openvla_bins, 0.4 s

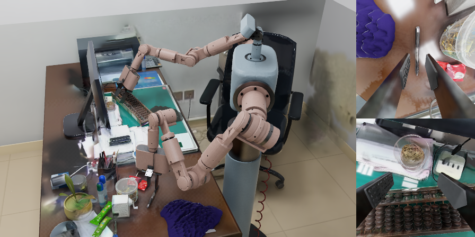R -350 -125 2310, -47 84 28, -47 -51 72, 82. L -113 293 1722, -4 89 46, -96 -17 24, 27. Camera 1274, 0 -83 -56

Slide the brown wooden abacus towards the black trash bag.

123 143 136 128 128 128 254 128 128 128 128 128 128 87
